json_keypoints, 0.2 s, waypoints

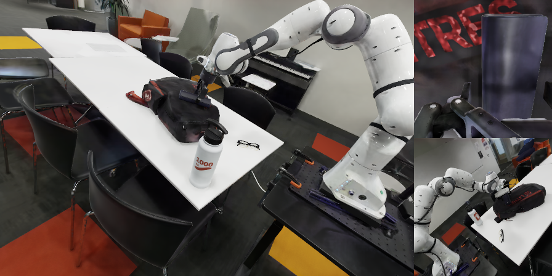R 756 27 166, 23 9 -97, -70 71 -10, 80. Camera 176 840 624, 40 -72 -57, -76 -61 23
{"arm": {"points": [728.6, 16.0, 282.5, 791.2, -8.2, 171.1, 721.3, 62.9, 161.4]}}

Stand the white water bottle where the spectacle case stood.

{"arm": {"points": [726.8, 15.7, 284.9, 789.2, -8.3, 173.4, 719.6, 62.9, 164.0]}}
